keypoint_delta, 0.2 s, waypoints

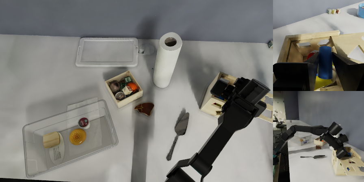R 408 647 321, 46 61 65, 82 0 -58, 25. Camera 779, 0 89 45, 100 0 0

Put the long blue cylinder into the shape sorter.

R500500500484499511517499488
